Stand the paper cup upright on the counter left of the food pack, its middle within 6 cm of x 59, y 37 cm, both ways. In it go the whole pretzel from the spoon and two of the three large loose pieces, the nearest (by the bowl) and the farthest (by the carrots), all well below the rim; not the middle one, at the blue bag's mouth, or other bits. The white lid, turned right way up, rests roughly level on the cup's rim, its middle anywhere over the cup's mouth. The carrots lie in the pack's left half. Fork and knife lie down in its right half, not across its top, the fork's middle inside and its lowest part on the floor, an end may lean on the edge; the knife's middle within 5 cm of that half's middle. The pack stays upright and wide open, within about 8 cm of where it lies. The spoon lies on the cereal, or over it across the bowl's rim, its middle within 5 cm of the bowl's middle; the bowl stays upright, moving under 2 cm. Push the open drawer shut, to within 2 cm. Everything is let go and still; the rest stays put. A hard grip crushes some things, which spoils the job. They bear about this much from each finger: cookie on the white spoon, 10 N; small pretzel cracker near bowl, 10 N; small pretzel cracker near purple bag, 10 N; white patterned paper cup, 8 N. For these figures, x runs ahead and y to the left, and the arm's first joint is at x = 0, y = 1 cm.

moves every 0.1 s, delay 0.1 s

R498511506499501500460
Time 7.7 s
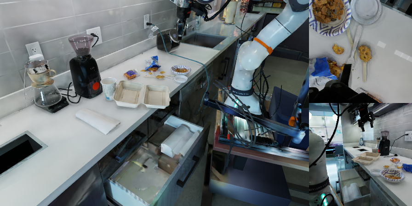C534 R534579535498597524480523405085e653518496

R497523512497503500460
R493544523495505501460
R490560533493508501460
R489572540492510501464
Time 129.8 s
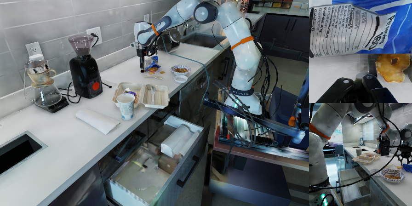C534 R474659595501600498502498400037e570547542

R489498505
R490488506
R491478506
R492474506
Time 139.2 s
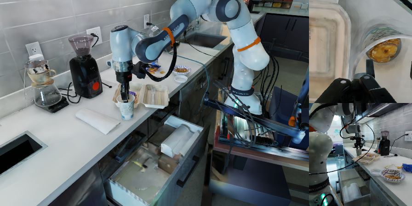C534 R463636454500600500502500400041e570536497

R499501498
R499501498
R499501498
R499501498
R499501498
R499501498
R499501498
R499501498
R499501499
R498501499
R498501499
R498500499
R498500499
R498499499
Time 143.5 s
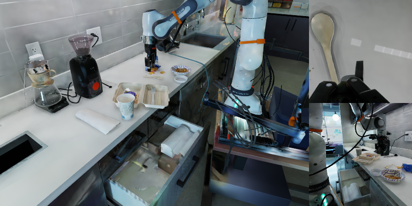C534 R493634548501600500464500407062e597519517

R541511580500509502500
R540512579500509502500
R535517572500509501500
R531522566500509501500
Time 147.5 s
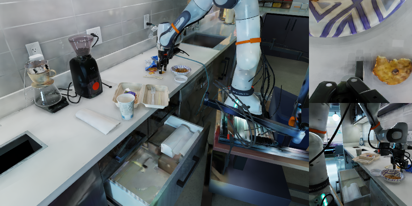C534 R513659588500600500447499415062e590525531

R496511503
R496511502
R496511502
R496510502
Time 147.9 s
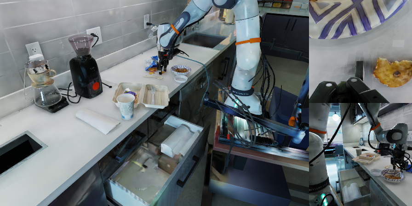C534 R513660588500600500447499415062e590525531

R496510502
R497510502
R497510502
R500500500
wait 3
R500500500500500500482
R500500500500500500482
R500501499500500500485
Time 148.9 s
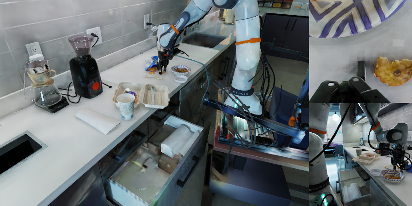C534 R513660589499600500447499415054e590525531

R500503497500500499495
R500502496
R500502496
R500502496
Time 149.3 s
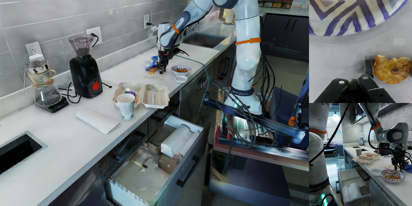C534 R513659589499600500447499415044e590525531

R500502496
R500502496
R500502496
R500502496
R500502496
R500502496
R500502496
R500502496
R500502496
R500502496
R500502496
R500502496
R500494496
R500485496
R500479497
R502472498
R503471499
R504473499
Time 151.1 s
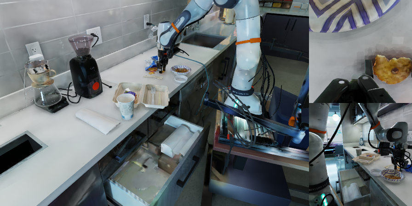C534 R512657589498600500447499415044e591524530

R504479499
R504484499
R505488500
R505489500
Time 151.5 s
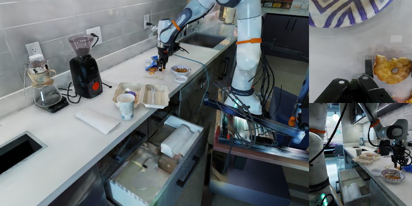C534 R512654589497600500447499415044e593523529

R505489500
R505489500
R503490501
R502492501
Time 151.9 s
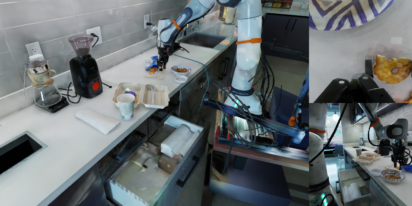C534 R513653588499600500447499415044e594523529

R501496501
hold
hold
R499502500
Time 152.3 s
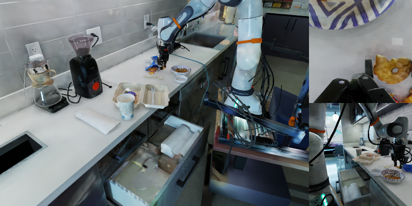C534 R513650588500600500447500415044e595522528

R499502500
R499502501
R499502501
R500502501
R499502501
R499502501
R499502501
hold
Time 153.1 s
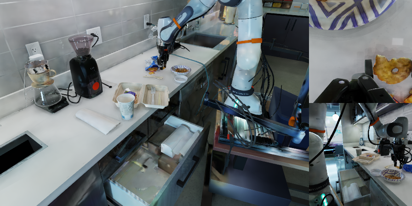C534 R513651588500600500447500415044e594522528

hold
hold
hold
hold
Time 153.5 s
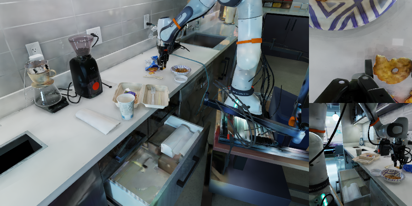C534 R513651588500600500447500415044e594522529

hold
R498489494
R496478488
R488472463
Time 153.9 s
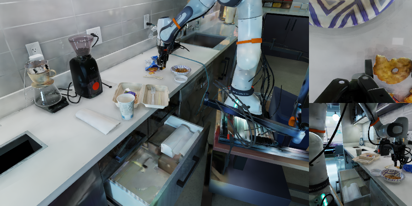C534 R512650588500600500447500415044e594522527

R482469440
R477471420
R476475410
R480479408
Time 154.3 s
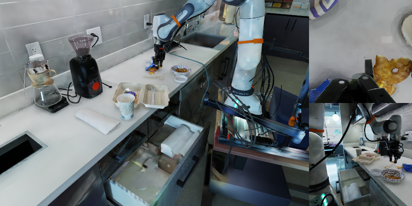C534 R504643573500600500447500415044e596520523

R483481411
R484481414
R484481416
R483481417
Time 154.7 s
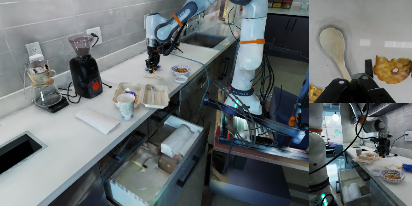C534 R493638542499600500447499415044e597519516

R481480418
R478480419
R476480419
R474482419
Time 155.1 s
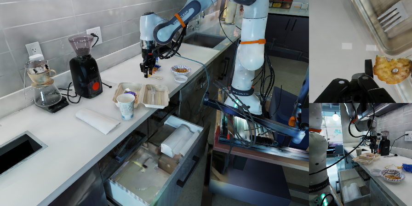C534 R487633520499600500447499415044e596518512

R471485419
R469487419
R468488419
R467488420
